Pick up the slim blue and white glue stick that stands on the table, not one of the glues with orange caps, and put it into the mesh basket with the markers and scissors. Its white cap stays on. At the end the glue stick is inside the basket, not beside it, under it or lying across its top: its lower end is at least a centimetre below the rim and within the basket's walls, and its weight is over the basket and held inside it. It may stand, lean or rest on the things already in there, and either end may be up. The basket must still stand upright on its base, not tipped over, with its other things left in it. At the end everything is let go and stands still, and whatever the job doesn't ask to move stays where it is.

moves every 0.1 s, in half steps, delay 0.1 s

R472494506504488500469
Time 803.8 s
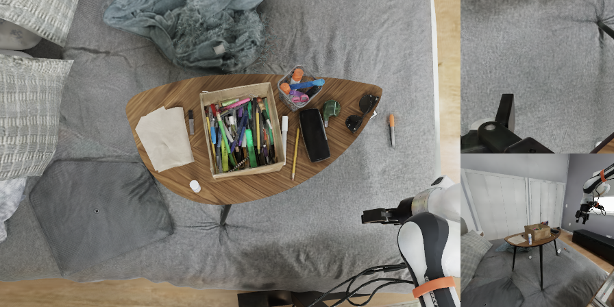C578 R590765263471595493404471503088e595673151

R442488512507478501469
R426486516509472501471
R412480523512466503481
R405478528515464504490
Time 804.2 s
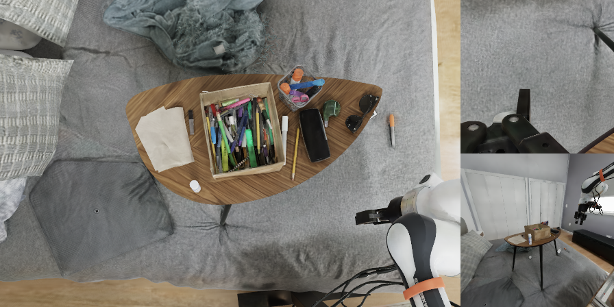C578 R582765263473596492404472491059e595673152

R412476529513466505500
R410478530513466505500
R409480531513464505500
R414482533513466505500
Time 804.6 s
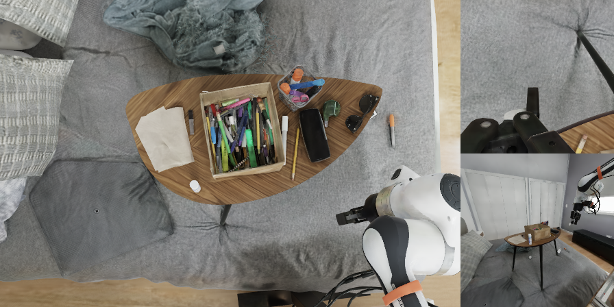C578 R569762266474596493408473473057e595673153

R410484534513464505500
R406484534513464505500
R412484533511466506500
R408486533511464506500
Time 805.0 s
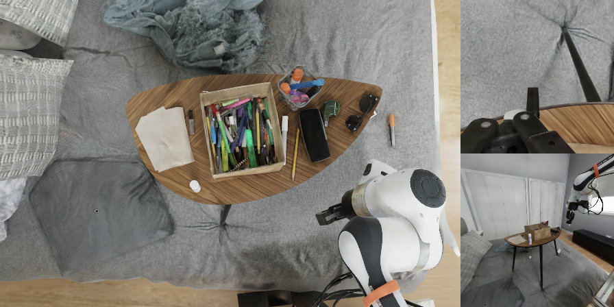C578 R556761268474596494414474456057e594672156

R406486534513464505500
R410488534513466505500
R406490534513464505500
R404490535511462506500
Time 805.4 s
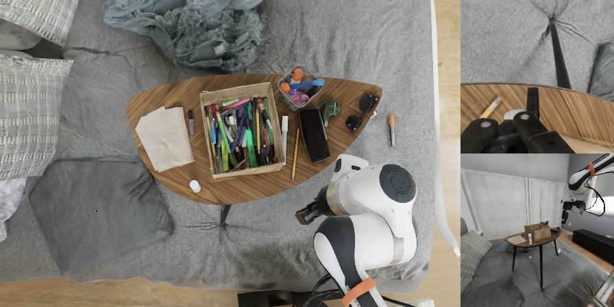C578 R543760271475597495423477441057e592672161

R408490533511466506500
R404490535511464506500
R402492536511464506500
R406492534511466506500
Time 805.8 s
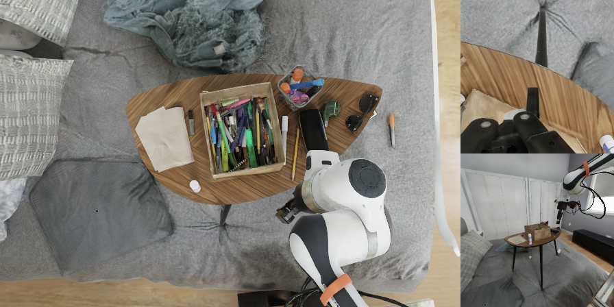C578 R531760274475597495435480427057e589671166

R404494535511464506500
R399496535511462506500
R406496534511464506500
R401496534511464506500
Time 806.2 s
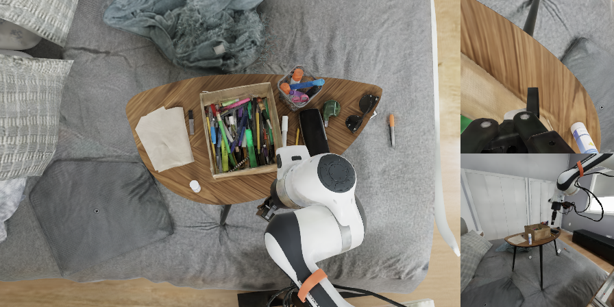C578 R518760276475597496449484416057e585672172

R398498535511464506500
R403498533511466506500
R399500535511464506500
R398500535511462506500
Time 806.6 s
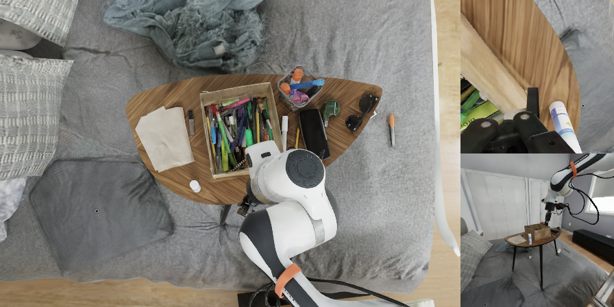C578 R505761279475597497464488407057e580673179

R404500535511464506500
R402502536511464506500
R404504535511464504500
R408502535511466504500
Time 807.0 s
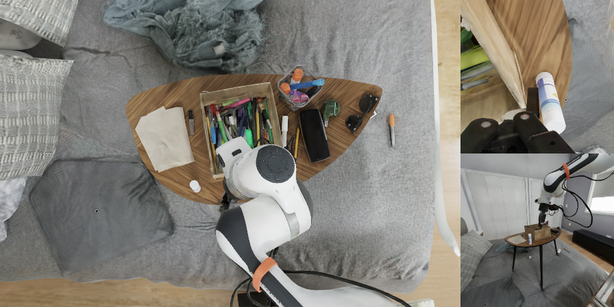C578 R492762281474597497481492402057e574675185

R430500530510474502500
R441500530510478502500
R451498528510480502500
R455498526510482502500
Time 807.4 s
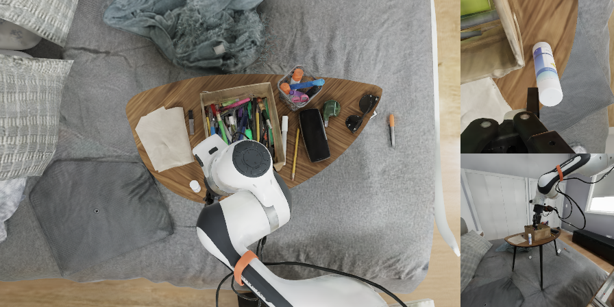C578 R483763283473596497492494400057e570677190

R458498524509484501500
R464498522509484501500
R468496522509486501500
R472496521509488501500
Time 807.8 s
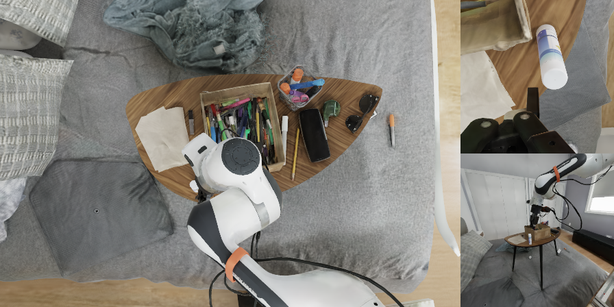C578 R479764284473596497498496400057e568678192

R474496520508488499500
R474496520506488499500
R476496519506490499500
R481496517506492499500
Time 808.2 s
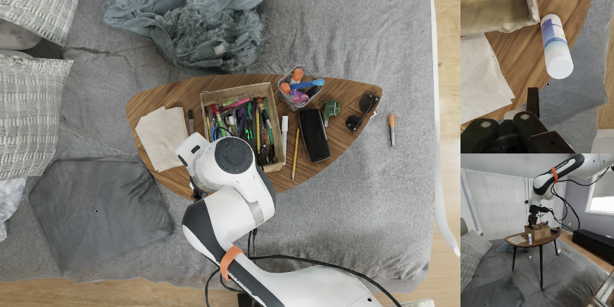C578 R475764285472596497502498400057e566679194

R488494514506494499500
R492494512504494500500
R492492512504496500500
R492492512504496500500
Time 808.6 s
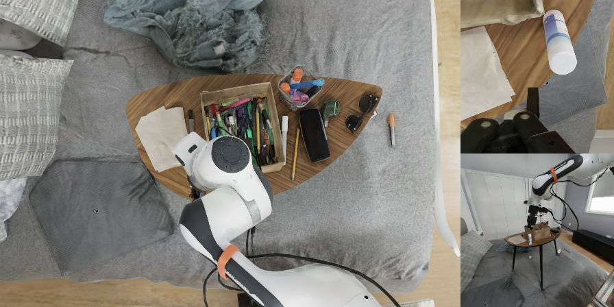C578 R475765286472596497504498400057e566680195

R494494511
R497496508
R498500505
hold
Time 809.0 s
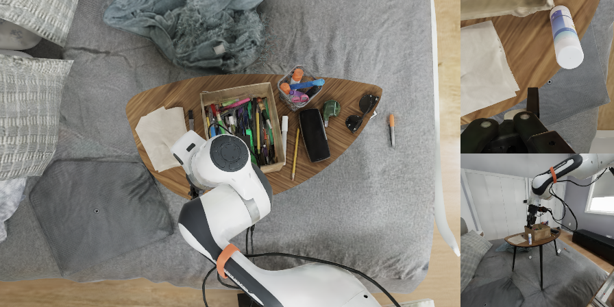C578 R474764287472596498505500400057e565680195

hold
hold
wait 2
R498526496
R498552494500502500500
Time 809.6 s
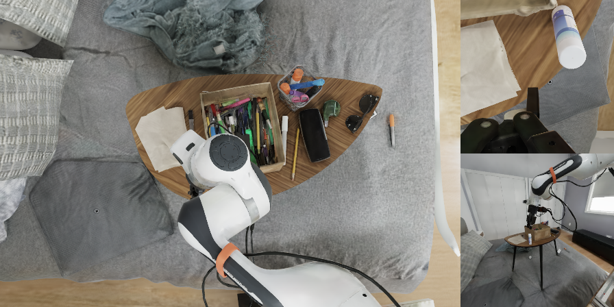C578 R474764287472596499505500400057e565681196

R499552492
R502562490
R504560489
R506556489
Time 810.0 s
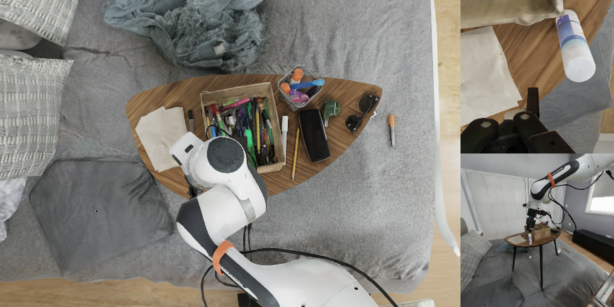C578 R473772288473596499505500400057e563682198

R506540489500502500500
R506534489
R506528489
R508528488
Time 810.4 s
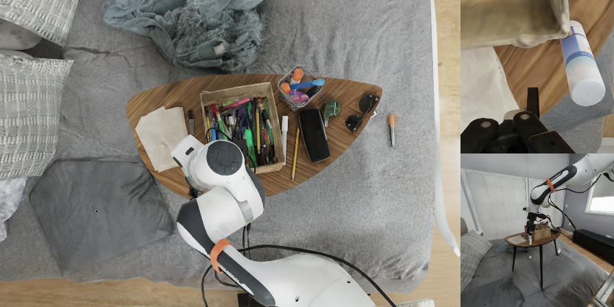C578 R472778288473596499504500400057e562683199

R508526488
R508526488
R508524488
R506524489
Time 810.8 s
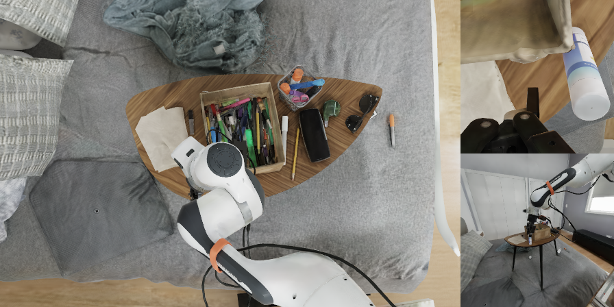C578 R473781288473596499504501400057e562683200

R506522489
R506516489
R506510489
R508506488
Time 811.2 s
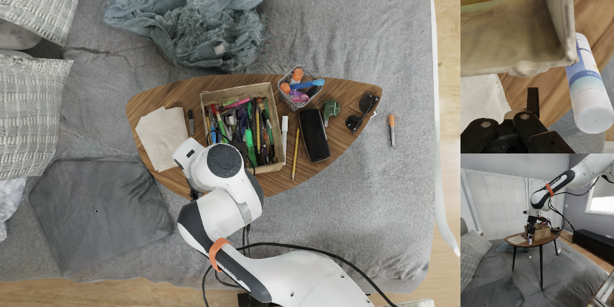C578 R473783288473596499504501400057e561684200

R508504488
R506504489
R506500489
R504496489
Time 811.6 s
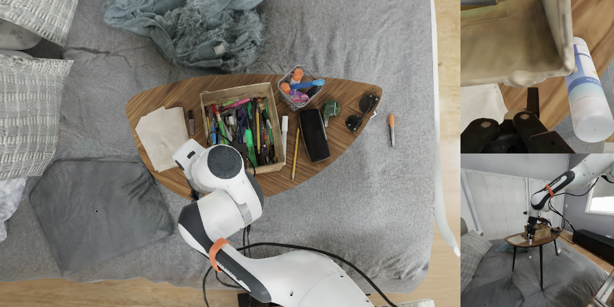C578 R473785287474596499504501400057e561683200

R503492492
R502492495
R501494497
hold
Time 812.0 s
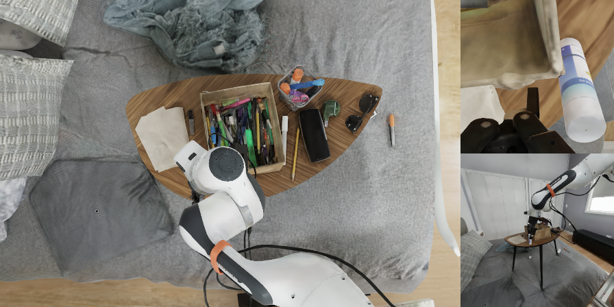C578 R473784286473596499504500400057e562683199

hold
hold
hold
hold
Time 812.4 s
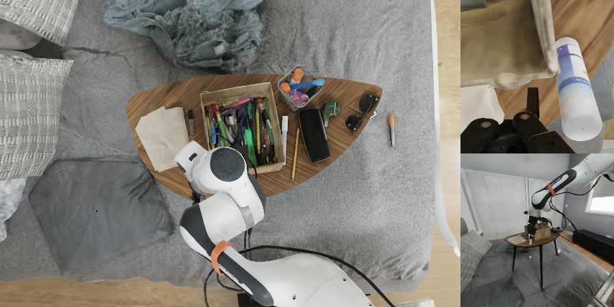C578 R474784286473596499504500400057e562683199

hold
hold
hold
R498502501500500500460
R498502501500500500460
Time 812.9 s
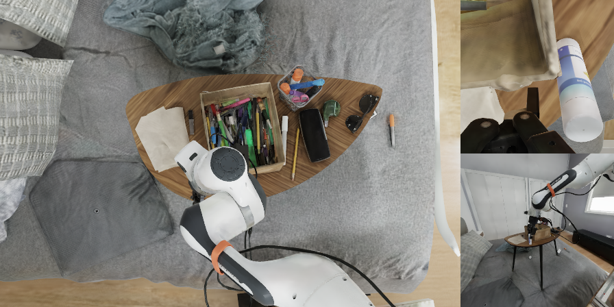C578 R474784286473596499504500400056e562683199

R498502501500500500460
R498502501500500500460
R499502503500500500463
R499502503500500500472
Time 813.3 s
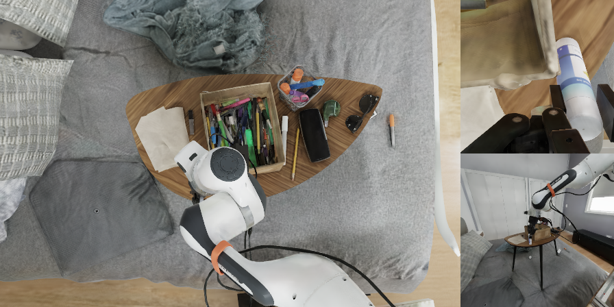C578 R473784286473596499504500400024e562683199

R499502503500500500476
R499502503500500500476
R499502503500500500476
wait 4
R499472503
R499442503
R498396501
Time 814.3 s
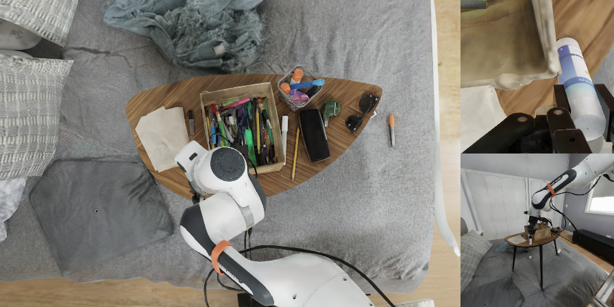C578 R473783287472596500504501400023e563682198

R501360497
R509336496499502498490
R516328497498506496490
R539344520498520496490
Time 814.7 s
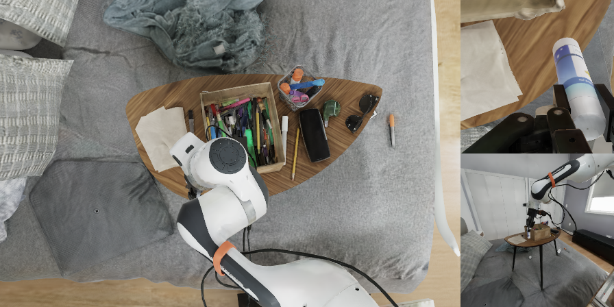C578 R472763288470595499505501400023e565681196

R559364542498532494490
R574412562499536492490
R583448571499536492490
R581474572499534492490
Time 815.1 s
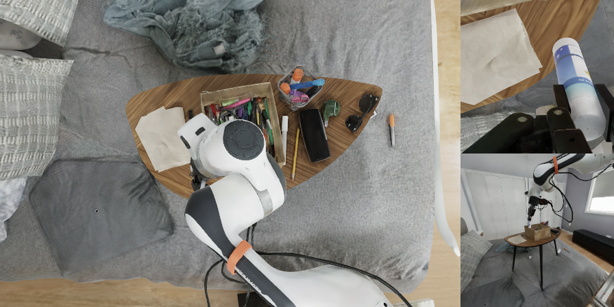C578 R480747295469595503491500400023e568679195

R580488570498532490490
R576492570498532490490
R572492571498532490490
R553492551499524492490
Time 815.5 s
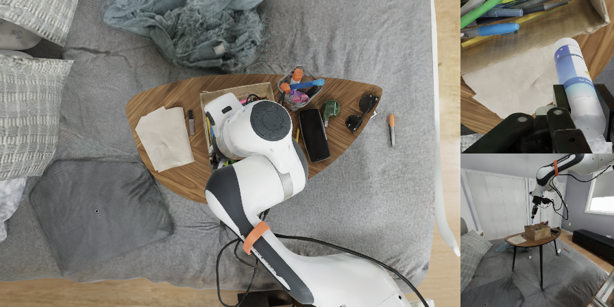C578 R491746306470595507476499403023e570680197

R553492551499524492490
R557490556499528492490
R565490566499530492490
R553490551501524491490
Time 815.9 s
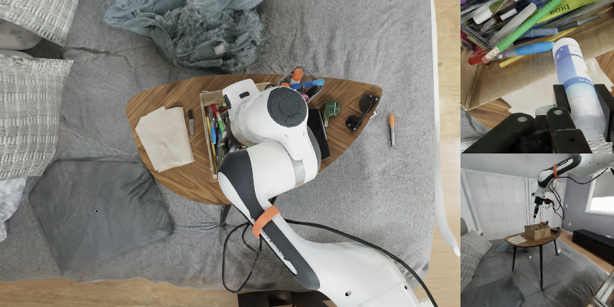C578 R498747314471595509465499406023e570681200

R556490554501524491490
R558490558499528492490
R566488567499530492490
R553488553499524492490
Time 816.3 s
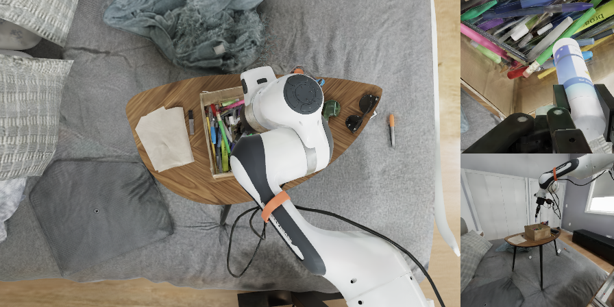C578 R506747322472595513455499411023e571682203

R556490554499524492490
R558490558498528490490
R565490566498530490490
R553490551498524490490
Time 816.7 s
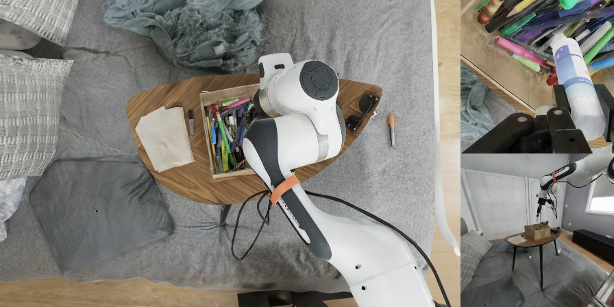C578 R513747331474595515445498416023e571685207

R556490554499524492490
R558488558499528492490
R568488567499530492490
R552488550499524492490
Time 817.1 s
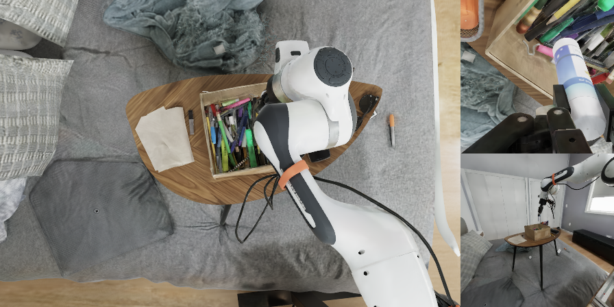C578 R521747339475595518436498423023e571687212

R553492553499526492490
R555496557497528493490
R559498562496530491490
R551498552496524491490
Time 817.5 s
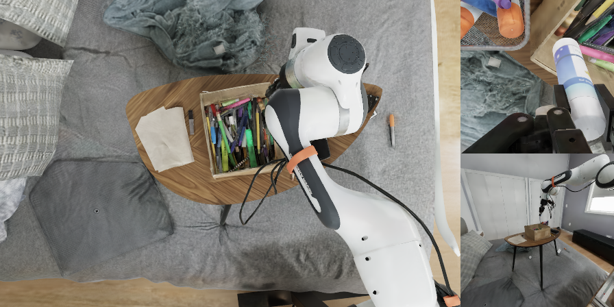C578 R529748347478595520428498431023e572691217

R544502546499520492490
R536504539499516492490
R531502532499516492490
R530500529499514492490
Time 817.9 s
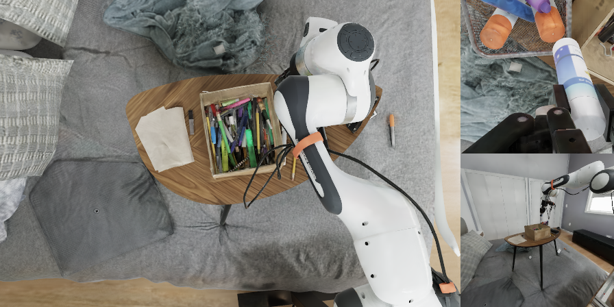C578 R535750354480596521424498435023e572695222

R527498523499512492490
R523496518497510493490
R522494515498510494490
R519492514498510494490
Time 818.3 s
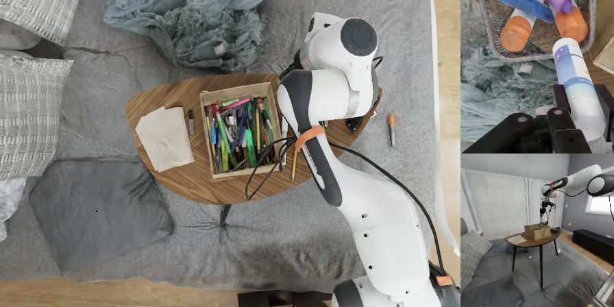C578 R537752357481596522422498438023e572698225

R518494512498510494490
R518494512498510494490
R512492508498508494490
R510488502498508494490
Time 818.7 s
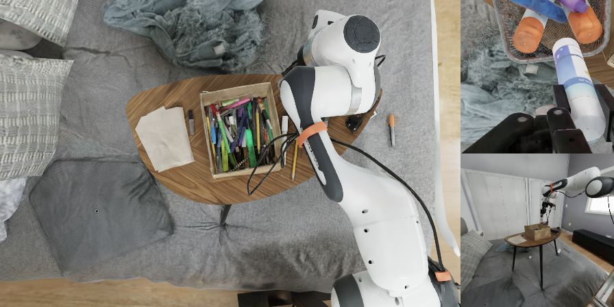C578 R539753359481596522421498439023e573700226

R506486499498508494490
R506484498498506494490
R505486496498506494490
R505486496498506494490
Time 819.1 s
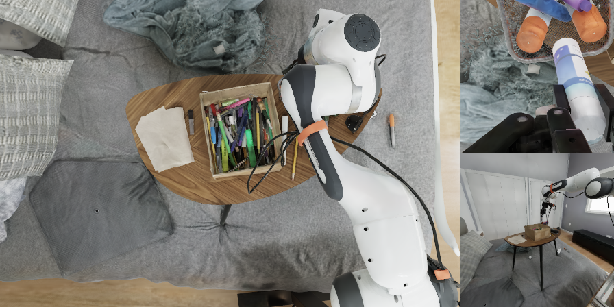C578 R540753359481596522420498440023e573701227

R506488498499506494490
R504492498499504494490
hold
hold
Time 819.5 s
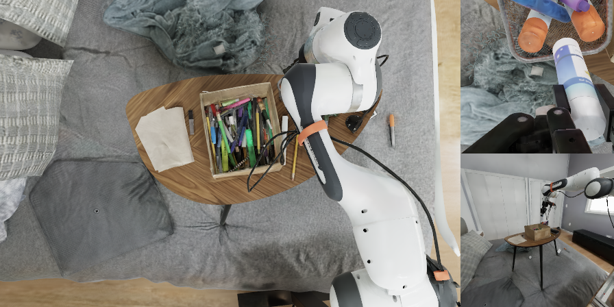C578 R540751359483596522419499442023e572701227

R501504502
R503504501
hold
hold
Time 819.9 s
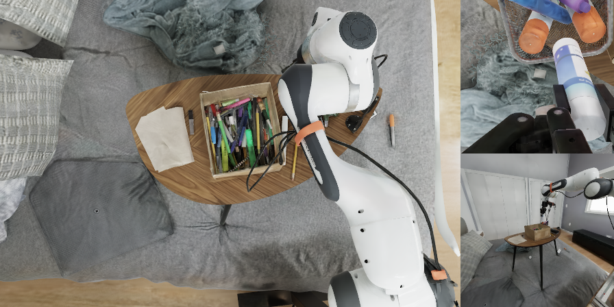C578 R540752359485596522419500442023e572701227

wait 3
R500504500
R500510500
R501514502
R499520503
R499524503
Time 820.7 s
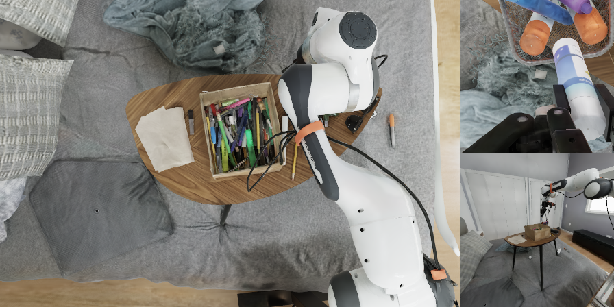C578 R540753359485597521419500442023e572702227

R499522503
R499524503
R498524501
R499524498
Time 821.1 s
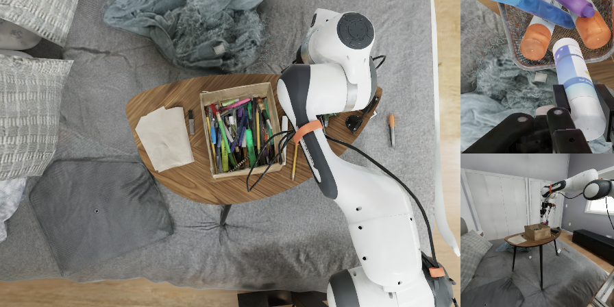C578 R540755360485597521418500442023e571702228

R498524496
R496524495
R496524495
R495524493
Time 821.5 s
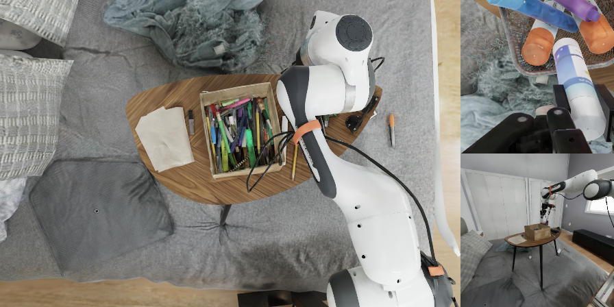C578 R540758360485597521418500442023e571702228

R495524493
R497520493
R497520493
R497522493
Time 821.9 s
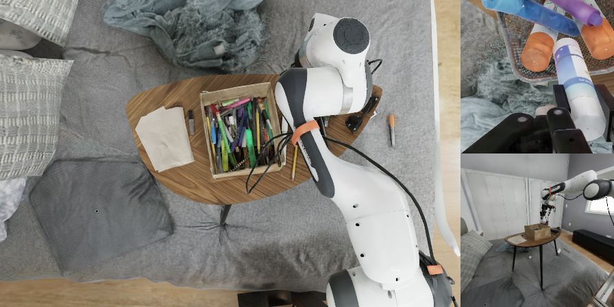C578 R540760360485597521418500443023e571702228

R496518491
R496518491
R496518491
R496514491
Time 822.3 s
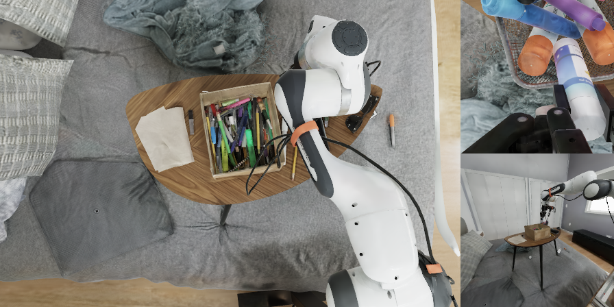C578 R540763360486597521418500443023e571702228

R496510491
R496506491
R496504491
R497504488
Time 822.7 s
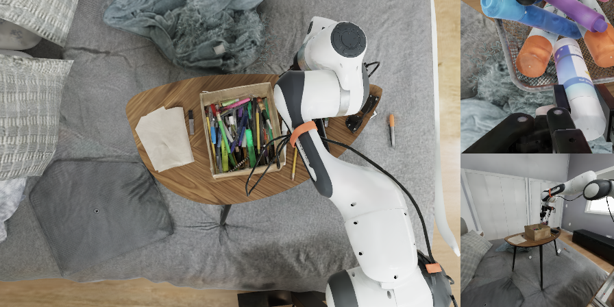C578 R540764361486596522418501443023e571702228

R499502487
R497502488
R499502492
R498500496
